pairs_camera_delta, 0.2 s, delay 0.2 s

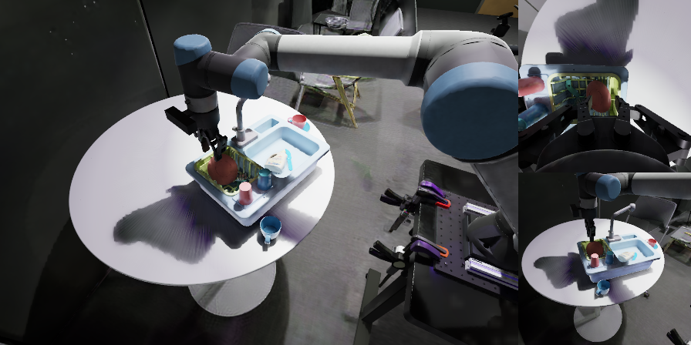R -136 -61 733, 0 67 74, -72 -52 46, 46. Camera 658, 0 -67 -74

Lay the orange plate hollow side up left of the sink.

position x=-1 y=+12 z=+13
